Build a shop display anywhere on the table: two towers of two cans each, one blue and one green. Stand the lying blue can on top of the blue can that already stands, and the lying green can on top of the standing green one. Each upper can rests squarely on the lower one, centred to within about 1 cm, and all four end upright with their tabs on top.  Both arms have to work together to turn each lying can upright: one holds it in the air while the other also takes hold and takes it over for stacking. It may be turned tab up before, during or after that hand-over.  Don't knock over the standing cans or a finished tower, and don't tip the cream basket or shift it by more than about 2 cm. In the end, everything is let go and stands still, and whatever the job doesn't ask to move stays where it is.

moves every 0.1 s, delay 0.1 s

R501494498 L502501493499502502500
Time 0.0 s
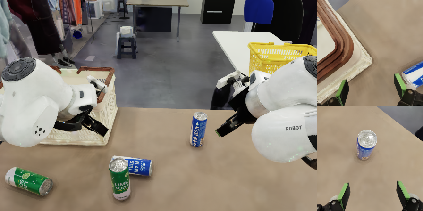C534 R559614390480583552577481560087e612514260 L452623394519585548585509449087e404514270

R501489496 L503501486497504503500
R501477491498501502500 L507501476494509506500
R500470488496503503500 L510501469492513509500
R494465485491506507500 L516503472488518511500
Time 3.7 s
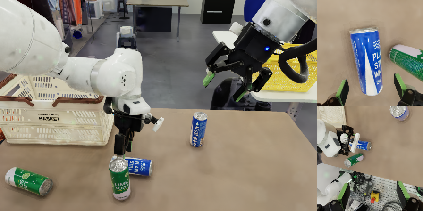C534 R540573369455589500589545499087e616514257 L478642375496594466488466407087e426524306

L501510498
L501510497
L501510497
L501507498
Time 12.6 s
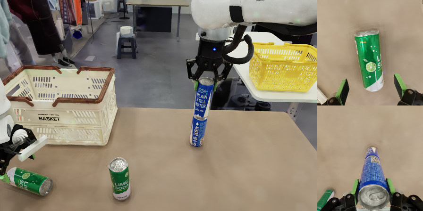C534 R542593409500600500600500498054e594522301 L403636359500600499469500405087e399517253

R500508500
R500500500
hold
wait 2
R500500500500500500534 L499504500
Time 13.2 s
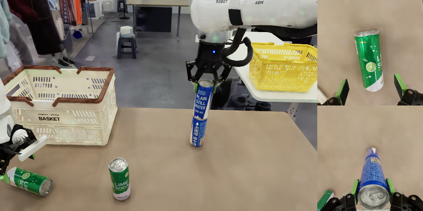C534 R542594409500600500600500498054e594522301 L403636359500600499469500405087e399517253

R500499500500500500534 L499508500
R500495500500500500534 L498511500
R500492499500500500527 L498510500
R500491499500500500519 L498509500
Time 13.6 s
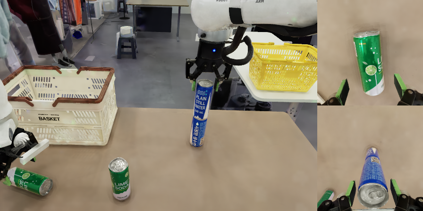C534 R542592409500600500600500498077e595522301 L403640359500600499469499405087e399516255

R500491500500500500510 L498509500500499500500
R501492500 L497509500
R500491500 L497509500
R500492500 L498509500
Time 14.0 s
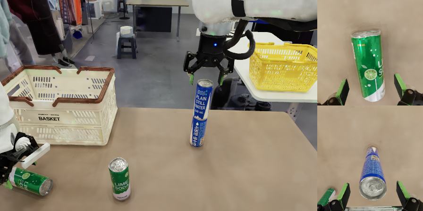C534 R542588409500600501600500498087e595522301 L402644359500600499470499405087e400516258

R500491500 L498509500
R500492500 L498509500
R500495500 L498506500
R500496501 L499506500501499500460
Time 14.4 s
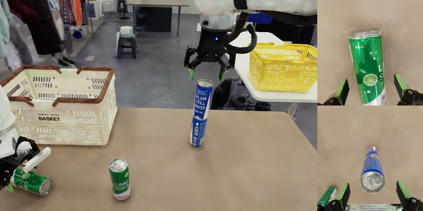C534 R542585409500600501600500498087e595522301 L402647359500600499470499405087e400515261

R500496501 L499506501501499500460
R500497501 L499504500500500500460
L498501500500500500460
R500502501 L498498501500500500460
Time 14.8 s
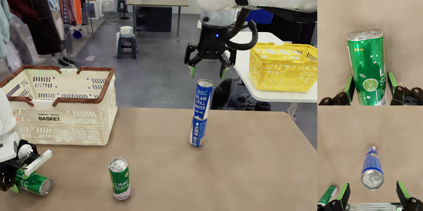C534 R542583409500600501600500498087e595522301 L402649359500600500471500404062e400515263

L499499500500500500460
L499499500500500500460
L499499500500500500460
L499499500500500500460
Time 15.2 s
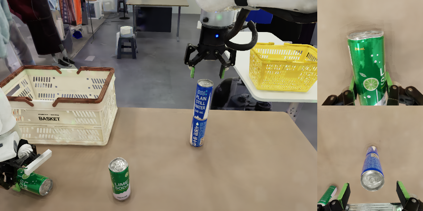C534 R542583409500600500600500498087e594522301 L402649359500600500471500404054e400515262

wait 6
L501493500
L501486500
R500496499 L511474501500499497490
R499492499 L521469502499499495490
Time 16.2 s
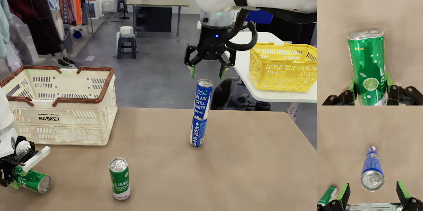C534 R542583409500600500600500498087e595522301 L403643359501600500471501404054e399516258

R495487494499500503500 L538466504499497491490
R492485490499500505500 L548467506499496488490
R485487481500500510500 L556469506499495486490
R481490475500500514500 L558471507498495486490
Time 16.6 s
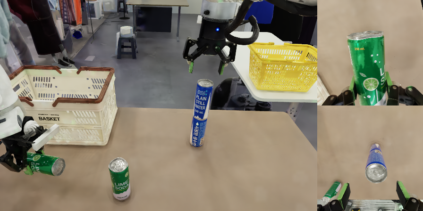C534 R538577406492600500600508498087e596520297 L421629361517598500477504403054e396517253

R477496470501500516500 L559472508498495486490
R477498470501500517500 L559472508498495486490
R474499469500500517500 L558472508498495486490
R476498469500500517500 L559472508497495485490
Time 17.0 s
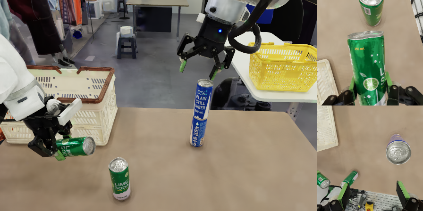C534 R529575395472596500596528498087e601516287 L443618364535594499484506401054e393517254

R476497470500500517500 L559473508497495485490
R475498469501501518500 L559473509497495486490
R475498469501501518500 L558472509497495486490
R476498469501500517500 L559472509496495486490
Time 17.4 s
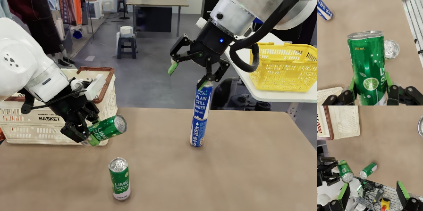C534 R517573381446584501584554498087e607514274 L471604367557582499493504400054e393516260

R479497473500500515500 L552476509497496487490
R482497477500500514500 L546479508497497489490
R488499484500500510500 L531486505498498492490
R493500490500501506500 L520492504499498495490
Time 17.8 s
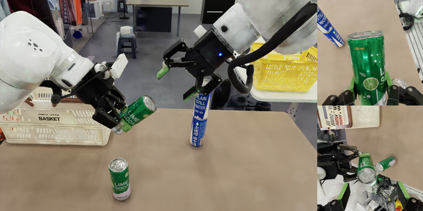C534 R509572371432573500573568499087e610513267 L488595369568573498497500400054e395515266

R497499497 L508498503
L504500501
L502501501
L502501502
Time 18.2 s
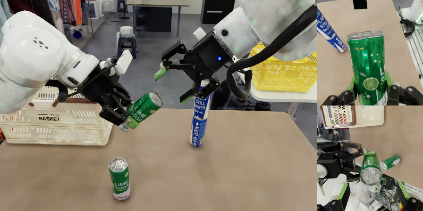C534 R508571370430571501571570499087e611513265 L491594370571571498498500400054e396515267

L502501502
L502501501
hold
hold
hold
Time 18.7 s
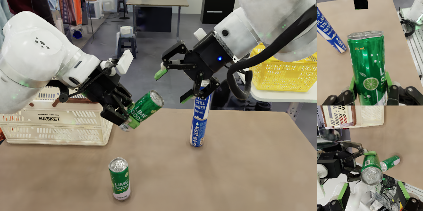C534 R508571370430571501571570498087e611513265 L492594370571571499498500400054e396515267

hold
R493506500
R486511501
R478520502
R475523503501501500500
R480518503501500500460
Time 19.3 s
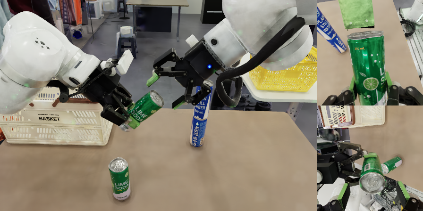C534 R500579370430571502571571498087e609513268 L492594370571571499498500400054e396515267

R486512501501500500460
R495504501500500500460
R498501501500500500460
R499500501500500500460
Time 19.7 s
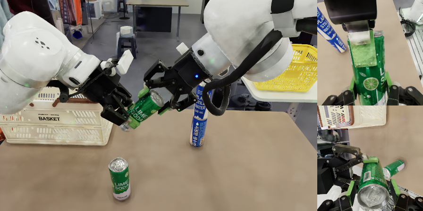C534 R497582370430571502571570499062e607513271 L492594370571571499498500400054e396515267

R500500501500500500460
R499500501500500500460
R499500501500500500460
R499500501500500500460 L499500500500500500534
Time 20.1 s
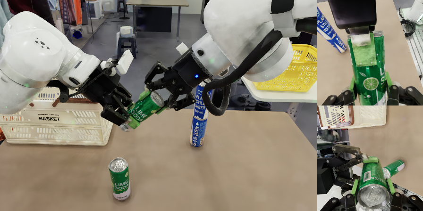C534 R497582370430571502571570499054e607513271 L492594370571571499498500400054e396515267

L499499500500500500534
R500499501 L495496500500500500534
R500498500 L491493500500500500527
R501495497500500498490 L479486500499500501518
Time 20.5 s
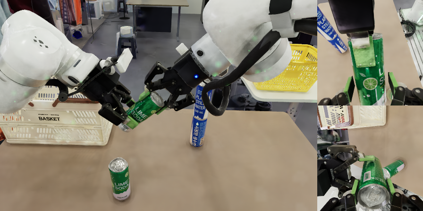C534 R497582371430571502571570499054e606514271 L490592370571570499499500400077e395515266

R501495494499500495490 L470481500499501501510
R496494488499500488490 L458479500
R490495484500500483490 L452483500
R481498479500500477490 L448487499
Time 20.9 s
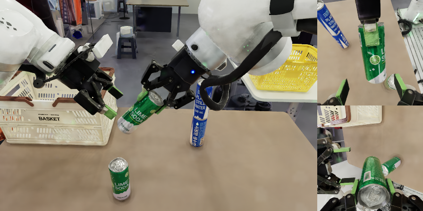C534 R495580365441581501581559499054e604514272 L475583371571570499499500400087e390517260

R477501478499501474490 L447490499
R475506479499501472490 L446492500
R475508480500500473490 L447492500
R478512482500500476490 L453492500
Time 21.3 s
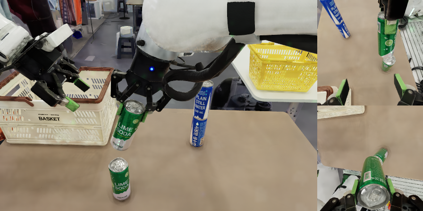C534 R485583354477597500597523499054e595516280 L452579371571570499499500400087e386519254

R480513485500501479490 L458493499
R488511490500501485490 L472496500
R492507495501500491490 L482498499
R499502499501500496490 L493501500
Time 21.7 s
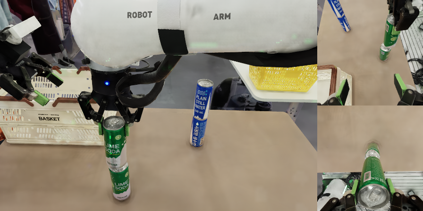C534 R478588349498600499600502499054e584520289 L440576371571570499498500400087e384520253

L496502500
L498501500
R501499502 L498501499
R501499502 L498502500
L499501500
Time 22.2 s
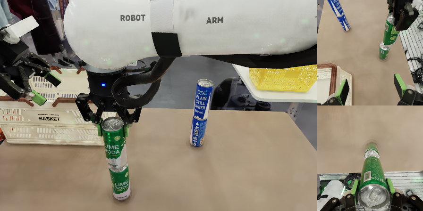C534 R478588349500600500600500499054e583521290 L439576371571571498498500400087e384520253

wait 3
R500502502
R499505504
R499507505
R498506505
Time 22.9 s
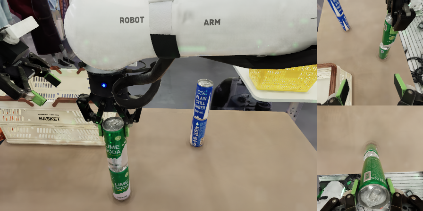C534 R478590350501600500600499498054e582522291 L439576371571571498498500400087e384520253

R499505504
R499505505
R499505505
R499506503
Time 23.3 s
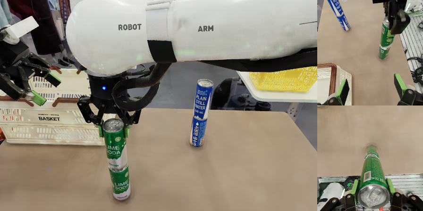C534 R478592352501600500600499498054e582522292 L439576371571571498498500400087e384520253

R499506501
R500508500
R500508500
R501509500
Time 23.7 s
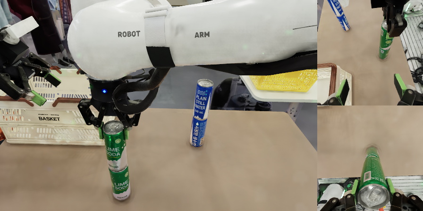C534 R478594353500600500600500498054e581523292 L439576371571571498498500400087e384520253

R500500500
hold
hold
hold
